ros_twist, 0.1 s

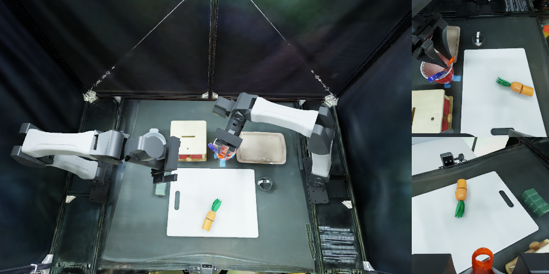R 70 -54 151, -68 36 -63, 44 90 3, 20. L -17 117 252, -3 -71 -70, -100 5 -1, 74. Camera -223 13 1041, 38 0 -93, 0 -100 0

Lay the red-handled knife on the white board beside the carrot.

right_twist: {linear: {x: -0.073, y: 0.014, z: 0.113}, angular: {x: -0.06, y: -0.52, z: 0.12}}
right_gripper: {position: 0.000}
left_twist: {linear: {x: 0.000, y: 0.000, z: 0.000}, angular: {x: 0.00, y: 0.00, z: 0.00}}
left_gripper: {position: 0.074}
